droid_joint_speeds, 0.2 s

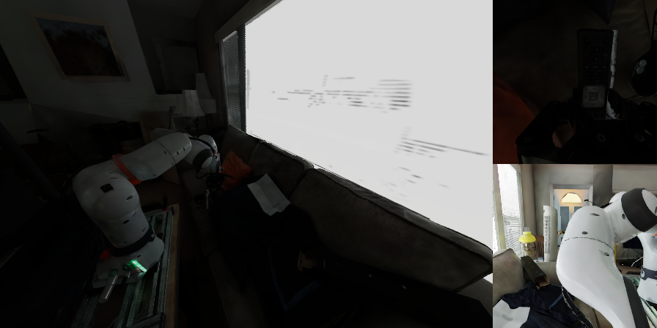R joints 34 76 29 -75 -36 136 -11, 355 558 5, -12 -4 -99, -99 13 11, 52. Camera 270 -455 794, 31 82 -48, 93 -36 0

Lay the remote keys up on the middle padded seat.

[0.04, 0.24, -0.01, 0.22, -0.01, 0.05, -0.06, 0.87]
